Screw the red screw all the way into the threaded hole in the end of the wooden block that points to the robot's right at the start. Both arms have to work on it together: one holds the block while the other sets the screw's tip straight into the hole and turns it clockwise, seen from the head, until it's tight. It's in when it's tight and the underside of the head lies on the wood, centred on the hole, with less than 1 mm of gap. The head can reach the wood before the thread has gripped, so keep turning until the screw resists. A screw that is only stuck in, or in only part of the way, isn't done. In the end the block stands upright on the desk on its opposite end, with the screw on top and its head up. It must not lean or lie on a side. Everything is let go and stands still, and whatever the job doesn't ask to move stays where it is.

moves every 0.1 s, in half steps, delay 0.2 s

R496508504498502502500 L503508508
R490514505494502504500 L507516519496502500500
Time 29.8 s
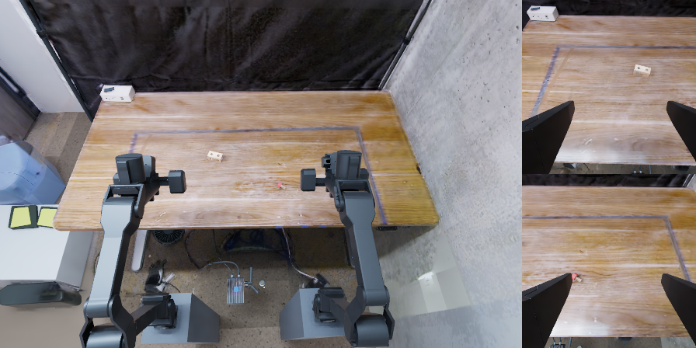C557 R555677366498565576600499503086 L428675360497564577600499505087

R490514505 L507514515
R492510505496502504496 L507512515498504502500
R489514507496504504500 L507516517
R487518507494504504500 L508520521496504500500
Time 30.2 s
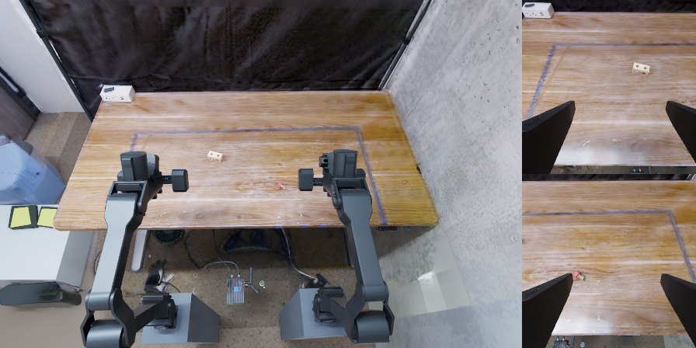C557 R553679367498568573600500503085 L429678362498565576600499504086

R487518507494504504500 L508520523
R487516509494504504500 L510518523496504500500
R489512507496504504500 L509516519
R491512507496504504500 L507516519498504502500
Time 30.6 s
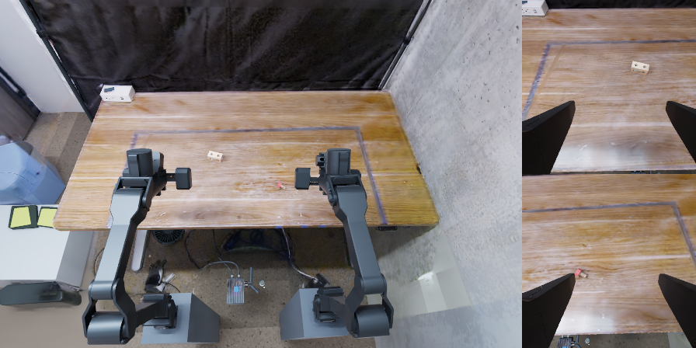C557 R551683368498571571600503500081 L431681366500567574600499502086

R489516507494504504500 L508518521496504502500
R487518509494504504500 L508520523
R487518507494504504500 L510518521496504500500
R489516507496504504500 L508520521
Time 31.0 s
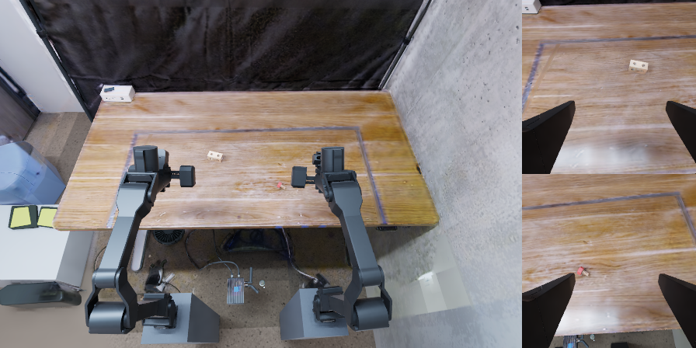C557 R549687370499574567600505497081 L433685371501569572600500499086

R489516507496504504500 L508518521496504502500
R489516509494504504500 L508520521496504502500
R489518507494504504500 L508518521
R487514507494504504494 L510518521496504500500
